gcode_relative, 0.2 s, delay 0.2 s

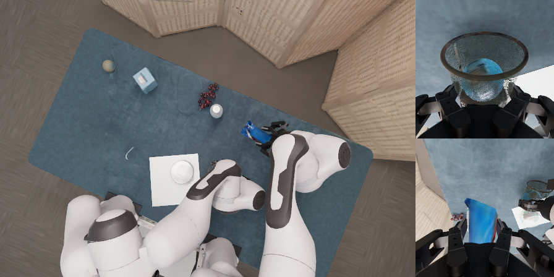R 540 -185 253, 0 50 -86, -100 1 0, 49. L 334 -76 55, 2 50 -86, -100 4 0, 83. Camera 412 -11 1200, 5 1 -100, 39 -92 1

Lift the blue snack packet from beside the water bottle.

T1 G91 G1 X0.0 Y0.0 Z0.0 A0.0 B0.0 C0.0 S9.4
T2 G91 G1 X0.1 Y0.3 Z2.6 A2.7 B-0.1 C0.1 S43.1
